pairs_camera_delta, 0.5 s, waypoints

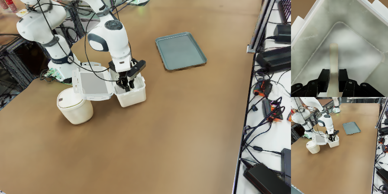R -83 -47 1009, 11 65 75, -58 66 -48, 17. Camera 743, -12 -65 -75

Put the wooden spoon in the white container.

position x=-2 y=-2 z=+0 rotation rx=+0.0 ry=-0.1 rz=+0.0 grip=+12
